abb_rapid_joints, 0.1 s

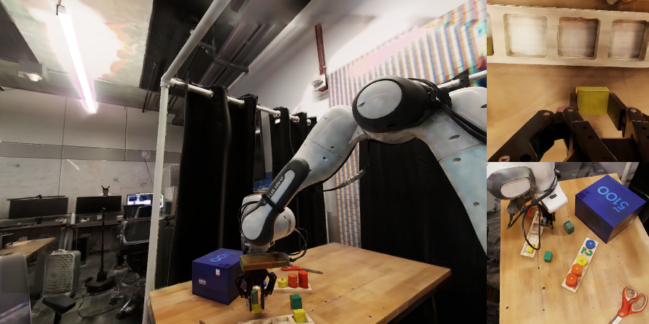R joints 10 16 10 -125 -5 143 38, 533 192 33, 2 0 -100, 25 97 0, 32. Camera -74 489 392, 90 -41 14, -40 -91 -4
MoveAbsJ [9.5,16.0,10.4,-125.3,-5.2,142.7,37.9], vmax, fine, tool0;
g_MoveTo 31.6;

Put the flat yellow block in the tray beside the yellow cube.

MoveAbsJ [7.7,3.8,10.7,-136.3,-1.3,140.9,34.0], vmax, fine, tool0;
g_MoveTo 0.3;
